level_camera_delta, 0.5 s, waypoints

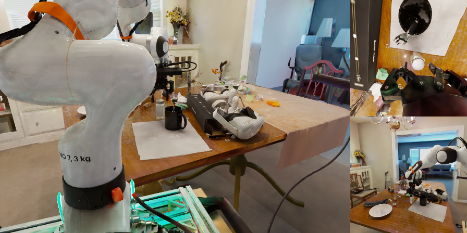R -74 315 1057, 0 100 0, -92 0 -40, 74. Camera 416, 0 35 94, 100 -1 0

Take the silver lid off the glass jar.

R499498498500500500499
